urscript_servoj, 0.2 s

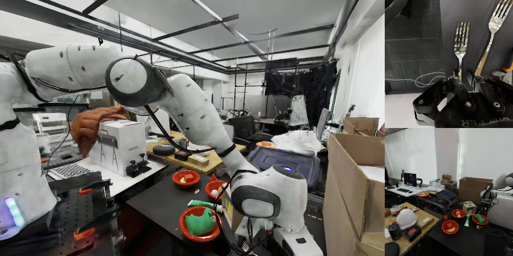R joints -24 78 -16 -69 26 145 23, 566 -412 27, 0 0 -100, 96 29 0, 24. Camera 169 -561 548, 56 81 -20, 82 -57 0
servoj([-0.4146, 1.3586, -0.2715, -1.2060, 0.4461, 2.5394, 0.4033])
rq_move(185)

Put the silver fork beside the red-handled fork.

servoj([-0.3967, 1.2335, -0.2790, -1.3299, 0.4395, 2.5347, 0.3906])
rq_move(163)
